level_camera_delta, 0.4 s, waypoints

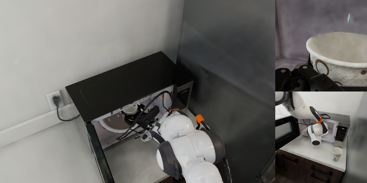R -61 1083 934, -74 -5 67, 67 1 74, 77. Camera 1253, 0 71 70, 100 0 0

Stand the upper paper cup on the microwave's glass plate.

R463510538501500500501
